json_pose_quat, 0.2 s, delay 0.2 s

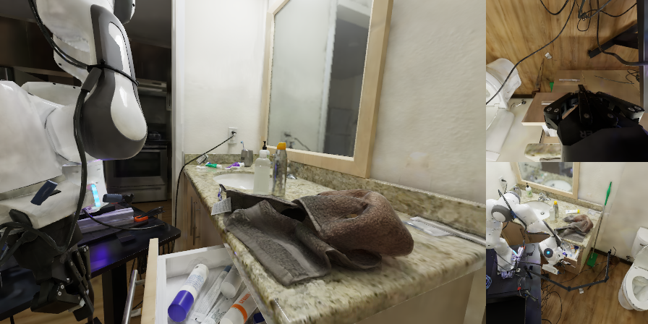R 450 -135 -72, 13 22 -97, -85 53 0, 0. Camera 810 -222 217, -57 81 -14, 81 58 4
{"arm": {"position": [0.450, -0.135, -0.072], "rotation": [0.112, -0.483, 0.866, 0.064], "gripper": 0.000}}

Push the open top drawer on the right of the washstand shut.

{"arm": {"position": [0.478, -0.110, -0.097], "rotation": [0.114, -0.486, 0.864, 0.062]}}
